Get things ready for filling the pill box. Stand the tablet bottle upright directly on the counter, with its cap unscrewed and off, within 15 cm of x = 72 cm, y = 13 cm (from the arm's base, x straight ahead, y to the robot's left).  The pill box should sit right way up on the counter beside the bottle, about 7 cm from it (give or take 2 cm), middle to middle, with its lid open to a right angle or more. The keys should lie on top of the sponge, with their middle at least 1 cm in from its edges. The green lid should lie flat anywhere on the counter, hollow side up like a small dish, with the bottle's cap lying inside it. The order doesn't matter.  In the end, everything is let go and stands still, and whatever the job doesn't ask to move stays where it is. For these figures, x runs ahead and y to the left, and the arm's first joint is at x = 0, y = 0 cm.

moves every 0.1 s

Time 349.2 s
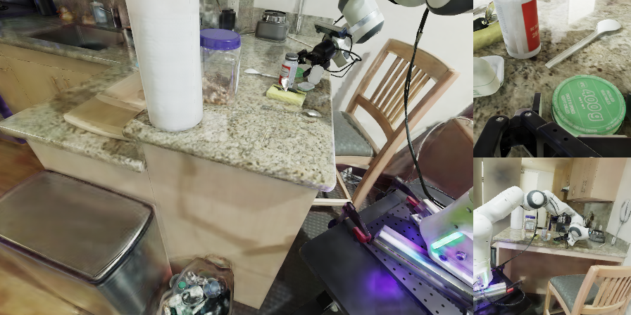C542 R563582465422544456453504588083e624500388

R497500504504501503460
R497500504503501502460
R499501502501501502460
R500501501501500501460
R500501501500500501460
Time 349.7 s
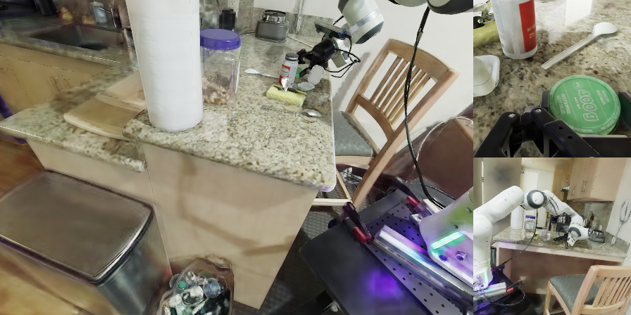C542 R562582466420544458453500588071e624499387

R501485501502499501460
R501468501504499501490
R504458502521493509490
R507454502538487517490
R511465500551483521490
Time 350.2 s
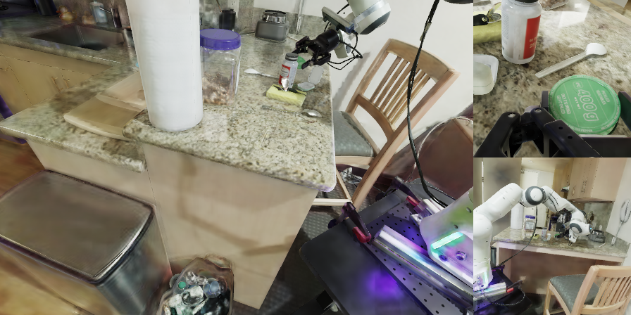C542 R562572468419545463448473581071e626494384

R512478498557481523490
R512490497560480522490
R510496496561480522490
R510500497563480520490
R510501498564480519490
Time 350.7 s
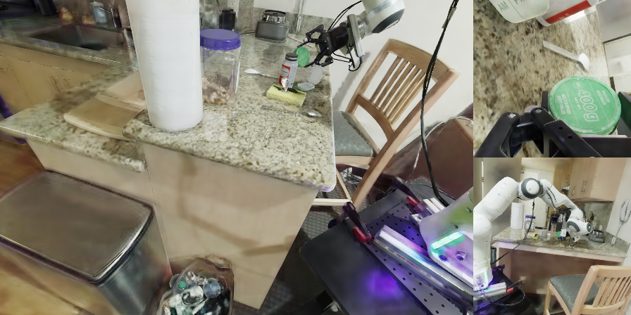C542 R566570469414544476451415520071e630485379

R510501499563481516490
R507499499547486512490
R507498499548486511490
R507499501553485510490
R508500502558484510490
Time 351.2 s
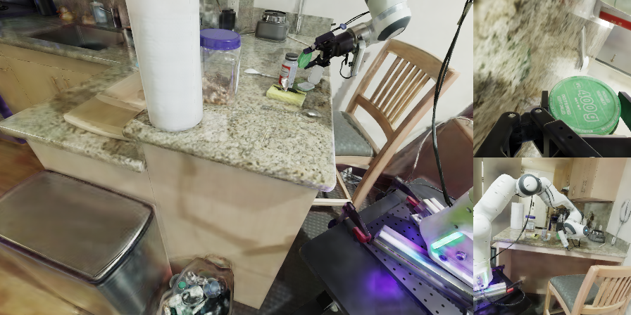C542 R569572469410541487469418451071e632481376

R507499502545488508490
R508500502548488507490
R508500503552487506490
R506499503542490505490
R506499503541491504490
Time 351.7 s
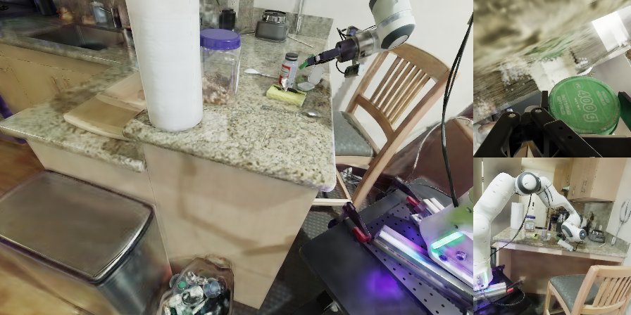C542 R572574470407538497487459410071e634479374

R506500504542491503490
R505506504537492503490
R504512504530493502490
R505513504519496501490
R506514505511498500490
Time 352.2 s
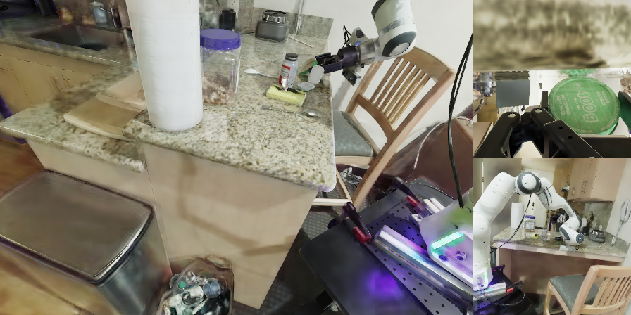C542 R574578469406535503496495400071e635479374

R507515506506499499490
R509519506503499498490
R511524505502499498490
R513528505501499497490
R515533505501499497490
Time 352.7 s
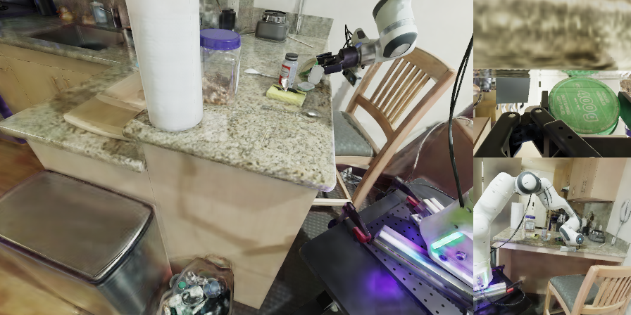C542 R575578470406534504496499400071e636479374

R516537504501499496490
R515537504500499496490
R513536504500499496490
R511535504500499496490
R510534503500499496490
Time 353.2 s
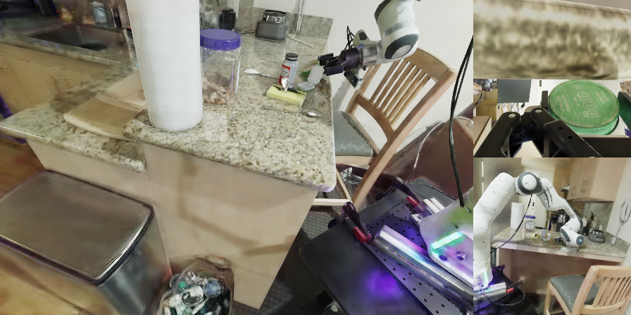C542 R577579470406534504496500400071e636480375

R508533503500499496490
R507532503500499496490
R506531503500499496490
R505530503500499496490
R507532502500499496490
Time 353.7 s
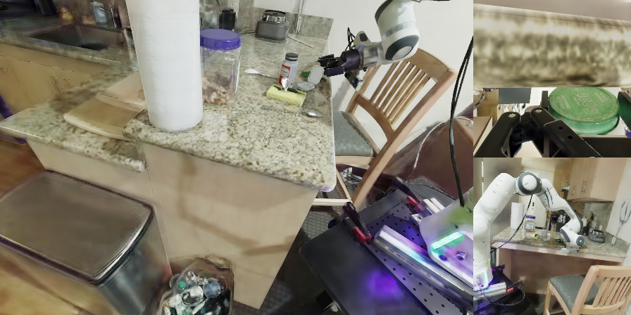C542 R578580470406534504495500400071e637480375

R508534502500499496490
R507533502500499496490
R508535502500498496490
R508535502500498496490
R507533502500498496490
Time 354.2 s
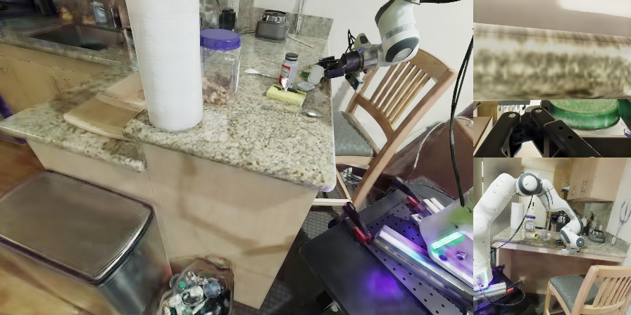C542 R579582470406534505495500400071e637481376

R507532502499498496490
R507532502499498496490
R507532502499499496490
R507532502499499496490
R507532502499499496490
R507532502499499496490
R507532502499499496490
R507532502499499496490
R504516501499499496490
R500500500499499496490
R500500500499499496517
R500500499499499496517
R500500499498498496517
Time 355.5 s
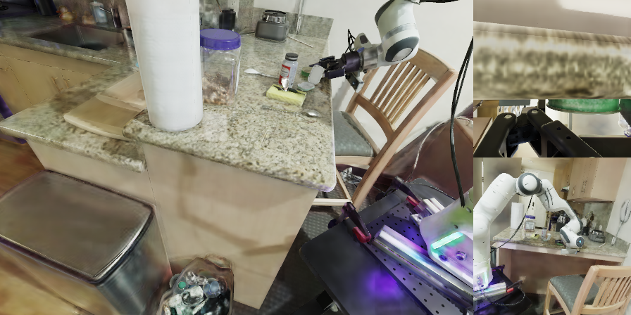C542 R579582470407535505495501400080e637480375

R501500499498498497511
R501483500498498497500
R501468501498498497500
R497445497494501493500
R492429492490503489500
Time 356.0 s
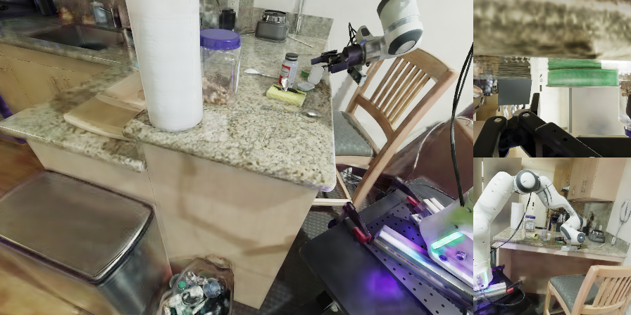C542 R578574470408538504495498400087e636477371

R483432481482508480495
R476440471476513473495
R471457464473518469493
R470469461473521467500
R474480463475523468494
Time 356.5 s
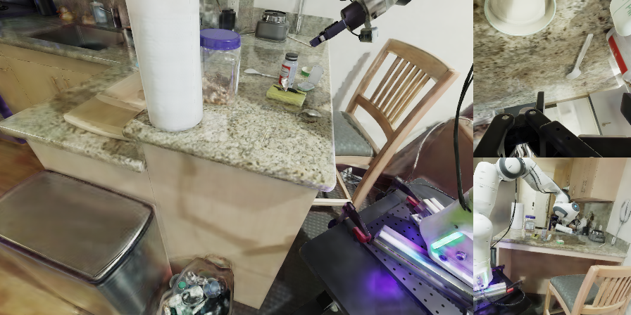C542 R568556460428569502473475407078e633464351

R484489475482519477500
R486492479484520478500
R494497487488516484500
R491496485488519480500
R492496489491515484500
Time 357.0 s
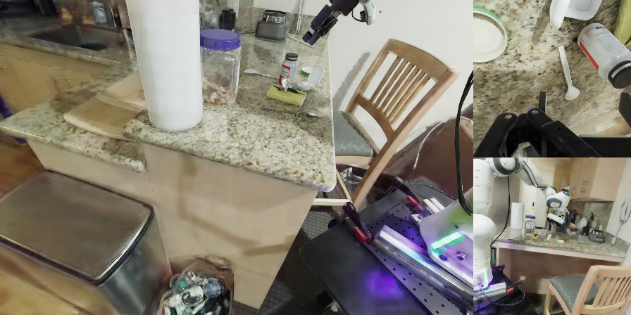C542 R562553451450587501447470421075e632461342

R484491484489520479500
R480488482489523476494
R483489486492521479494
R479486482491524476495
R482489483492525475500
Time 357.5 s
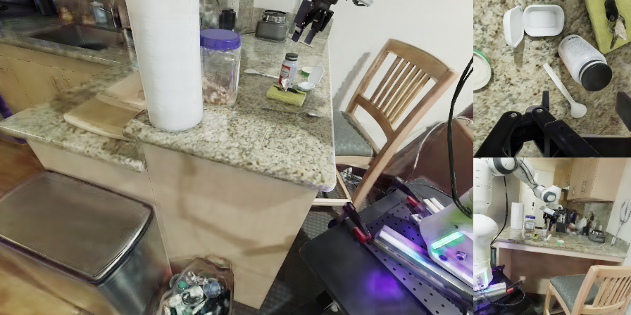C542 R555550442475597502423481440069e630460339

R483490484492527473500
R485496491495522478500
R489504499496518482500
R495507506497512488500
R500506510498508492500
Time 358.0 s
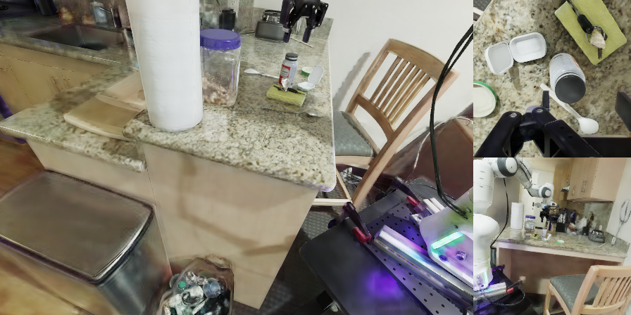C542 R550549435495600501410496457069e625461340

R502502511498505495500
R503499509498503495500
R503498508498503496500
R504498508498503496500
R502499508499502497500
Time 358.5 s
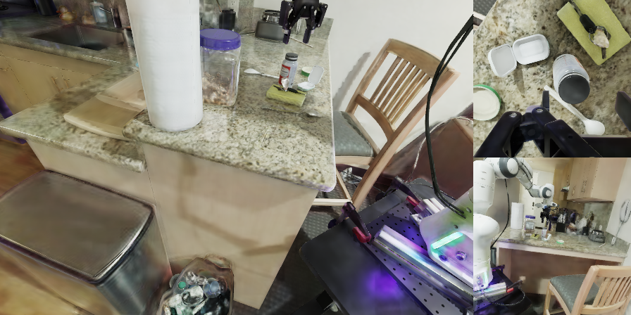C542 R550550436499600500408499461069e624462342

R500498507
R499498505
R499498502
hold
hold
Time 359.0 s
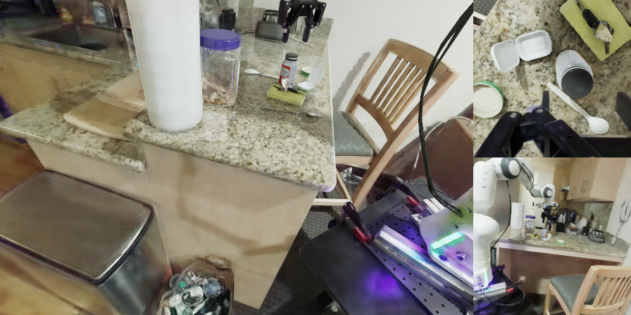C542 R550550438500600499408500461069e622463344

hold
hold
hold
hold
hold
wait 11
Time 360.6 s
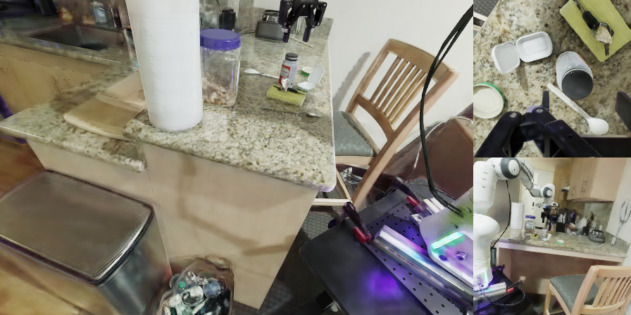C542 R550549438500600499408500461069e622463343

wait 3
R499507502
R499515502
R498522502
R497526503
R497524504
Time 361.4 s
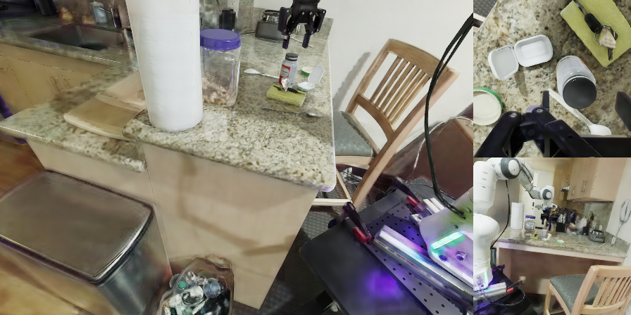C542 R551554437500600499408500461069e622463343

R496522505
R496517506
R495514506
R495509506
R495506506
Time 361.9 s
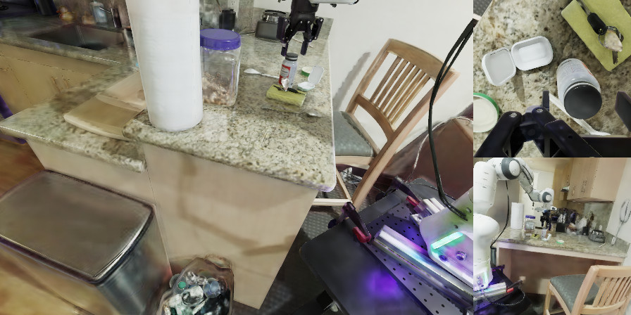C542 R551559437500600499408500461069e622464344

R496505506
R496504506
R496504506
R496504505
R497503504500500500460
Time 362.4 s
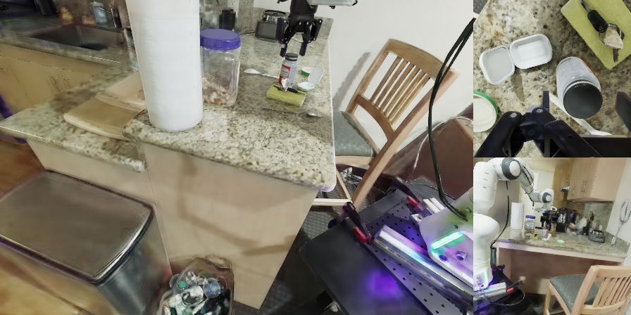C542 R550560437500600500408500461068e621464344

R498501503500500500460
R498499503500500500460
R498498502500500500460
R498498502500500500460
R499499501500500500460
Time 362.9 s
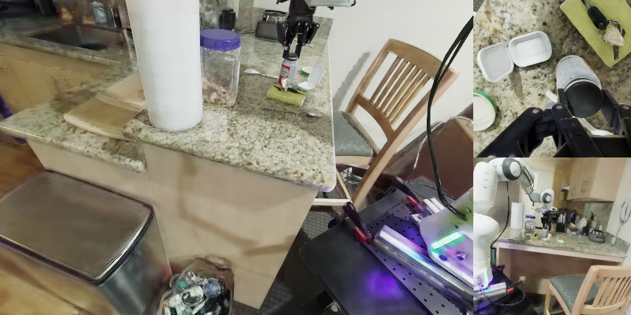C542 R550560438500600500408500461039e621464345

R500512500500500500461
R500525499500500500461
R500525499500495500490
R501524498499489500490
R502524497499473499490
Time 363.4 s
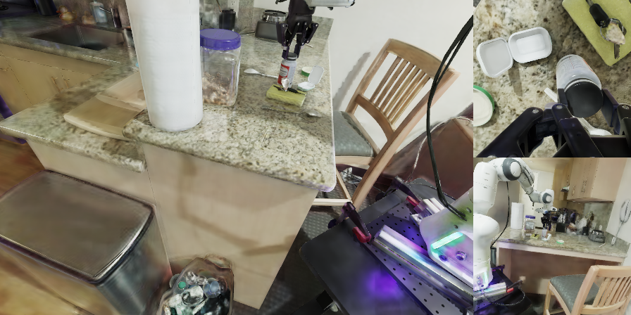C542 R549560439500600501411500455039e621464345

R502524497499459499490
R502524497499445499490
R502524497499437499490
R502524498499432499490
R503524498499430499490
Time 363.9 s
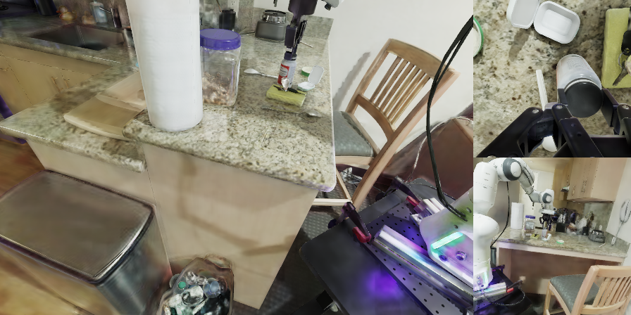C542 R549560439499600501462500408039e621464346

R503524498499428499490
R503524497499428499490
R503525497499428498490
R503525497499428498490
R503525497499436498490
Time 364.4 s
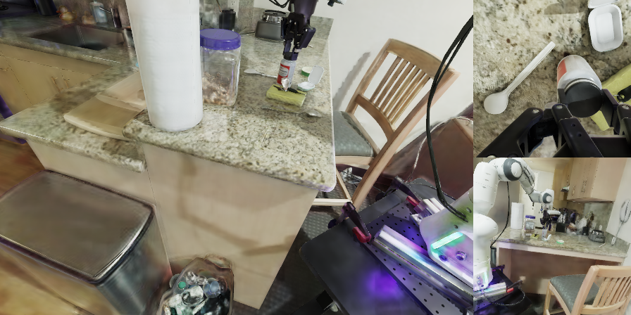C542 R548560439499600501549502413039e622464346

R504525497499444498490
R505513497498463498490
R506501497498479498490
R506495497498489498490
R506489497498494498490
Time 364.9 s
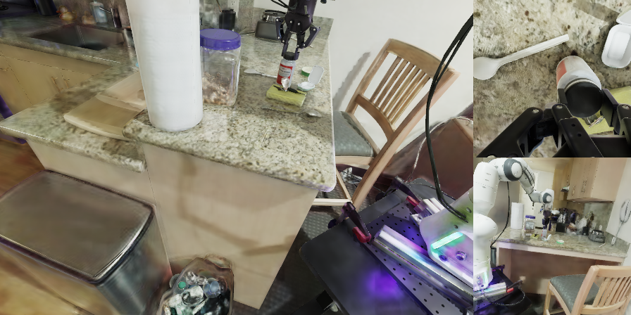C542 R549560439499600501578501437039e622464346

R504483498498496499490
R504480498499497499490
R504479497
R504479496
R505484495
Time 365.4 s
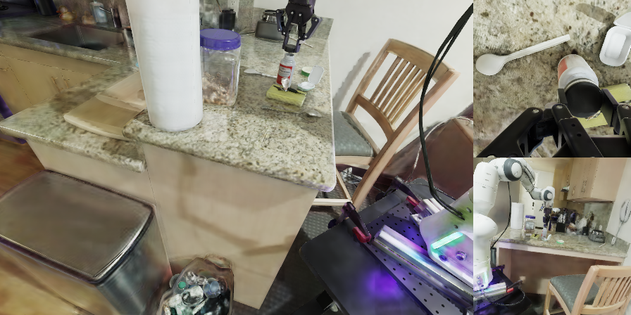C542 R548554439500600501579501438039e622464346

R506489495
R506493494
R506495494
R505496495
R504497496
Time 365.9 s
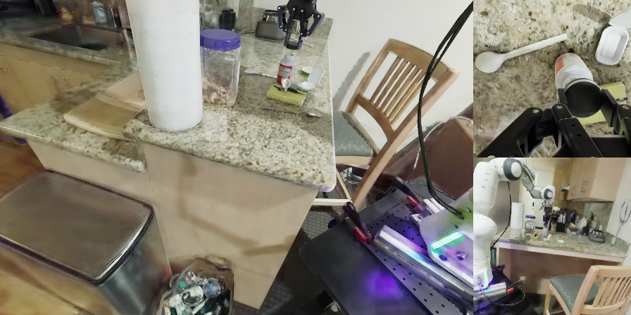C542 R549552439500600500580500439039e622464346

R503499497
R502500498
R501502498
R501502498
R501502498
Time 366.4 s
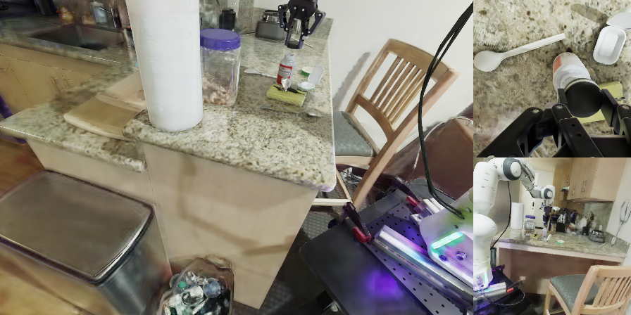C542 R549552438500600500580499440039e623464346

hold
hold
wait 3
R499501502
R499501502
R506494509
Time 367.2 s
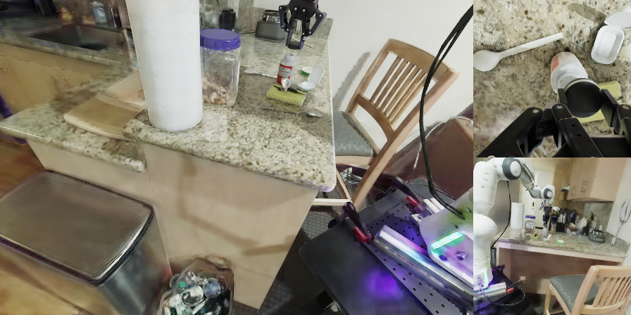C542 R550552438501600499580499440039e623464345

R513488516
R529497533
R541509546
R549522556
R549532561
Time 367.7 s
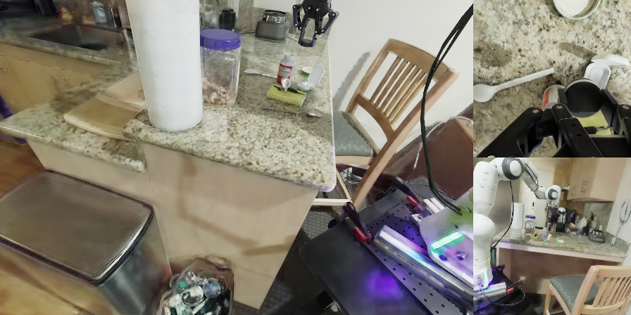C542 R564553449501600501580500439039e625464348

R545540561
R540543560
R528544550
R518544541
R505538528
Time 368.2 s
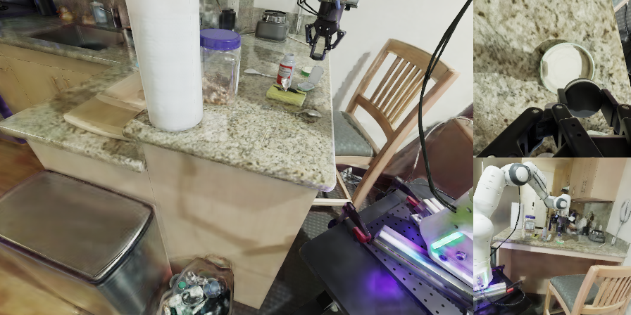C542 R580567465501600500579499439039e626469358

R496531518
R492519512
R492509510
R492503509
R493501508
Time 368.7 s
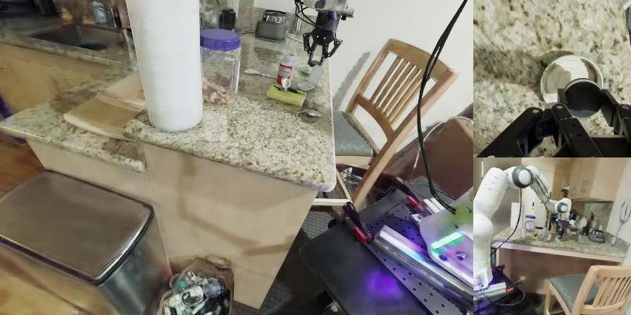C542 R581574468501600500580499440039e625472362

R493502508
R493502507
R493503506
R494503504
R496503502
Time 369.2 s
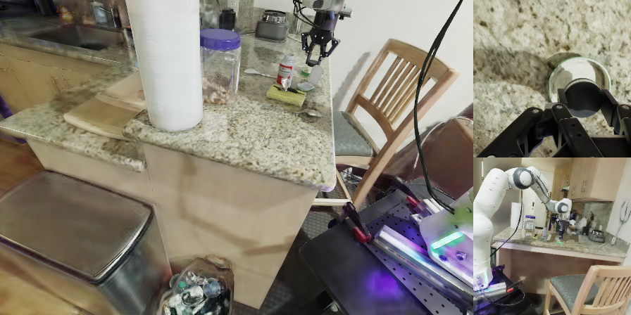C542 R580575470501600501580500440039e624473364

R498501500
hold
R501498498
R502498498
R502498497
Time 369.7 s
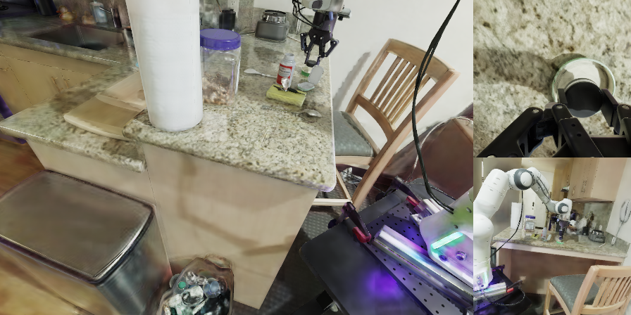C542 R579575471500600500580500440039e624474364

R501499497
R501499497
R500499498
R501499498
hold
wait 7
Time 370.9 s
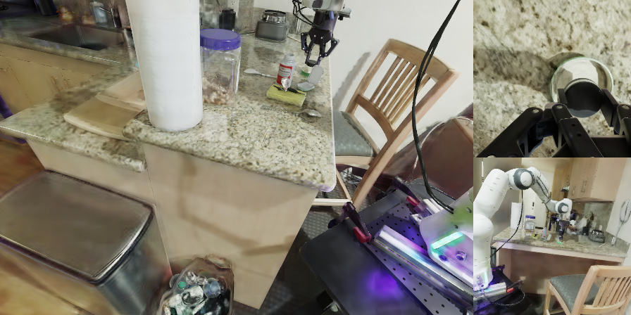C542 R579575470500600500580500440039e624473364

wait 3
R502506499
R503510499
R503514499
R503516501
R502516503
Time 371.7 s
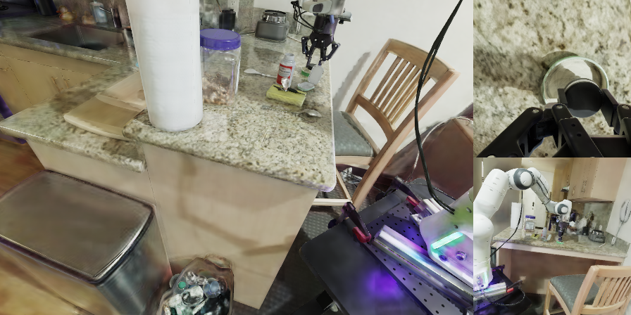C542 R581578468501600498580498440039e624473364

R502516504
R500512506
R499509507
R498507507502500501514
R498506507
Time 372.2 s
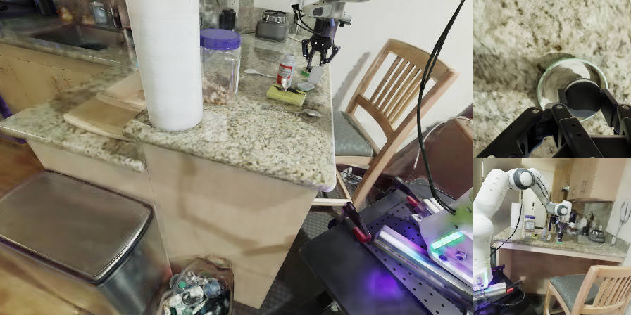C542 R582580468501600498580498440042e624473364

R498507507
R499506506501500501496
R499489505501500501490
R499472503500500500490
R501448494500500500508
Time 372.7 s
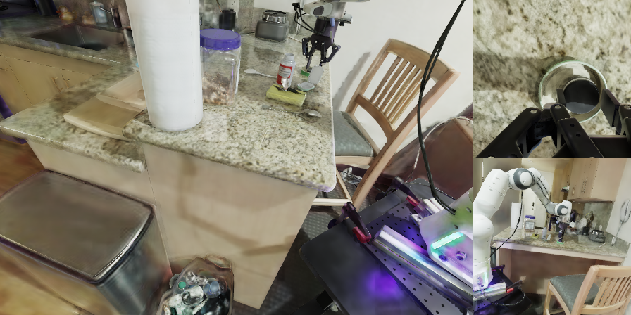C542 R582578469500600500580500439042e624473363

R504425485499500500510
R508419474499500500521
R512421466499500500514
R512439465499500500518
R512456466498500500511
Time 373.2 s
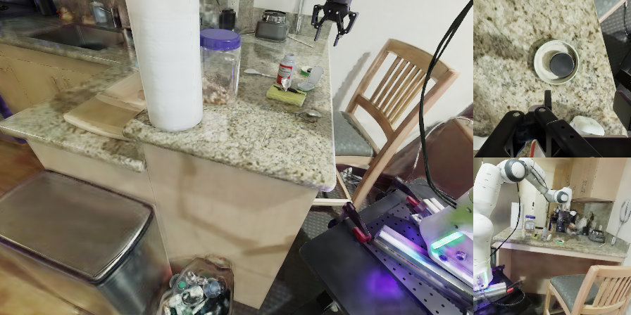C542 R584553464500600502580501439068e628466353

R509476473
R507489480
R505495486
R503497489
R503495491
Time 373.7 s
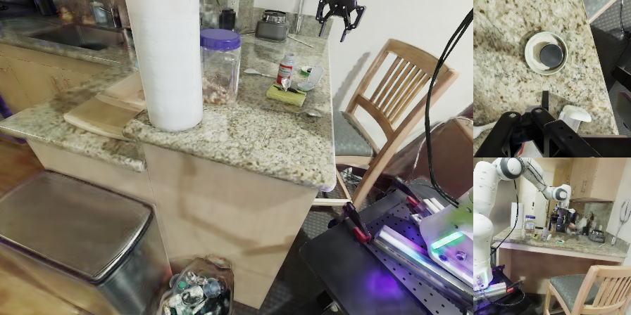C542 R585550460500600501580501440070e630464349

R502494492
R502494493
R501494494
R501496496
R500499498
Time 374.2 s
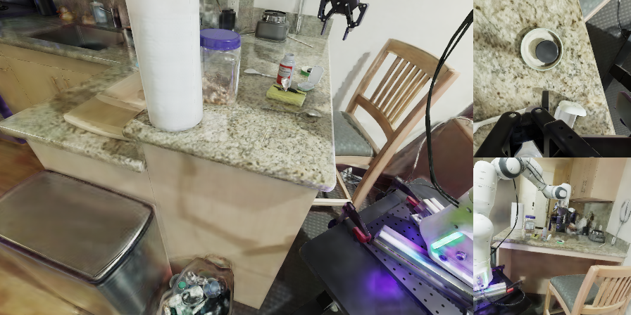C542 R586549458500600500580500439070e631463348

hold
R500502501
R500502501
hold
R499501502
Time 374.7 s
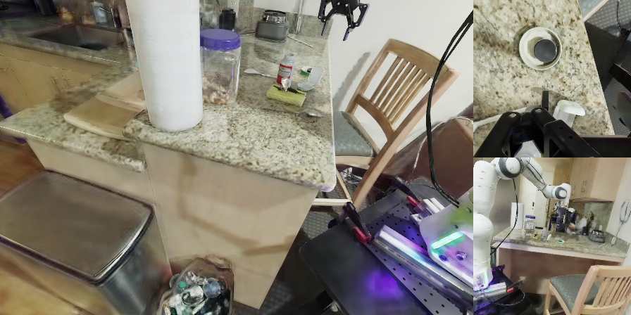C542 R586549457500600499580500439070e631463348

R499500502
R499500502
R499500502
R499500502
R499500502
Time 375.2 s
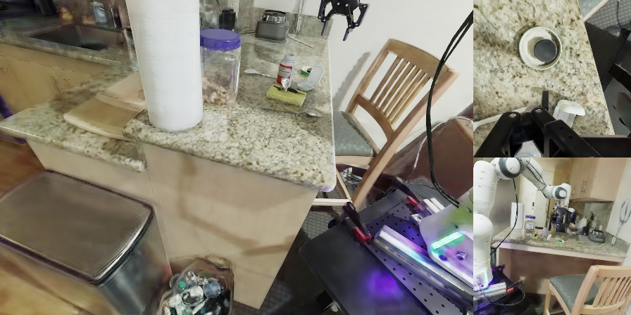C542 R586549457500600499580500440070e631463348

R499500502
R499500502
R499500502
R499500502
R500500502
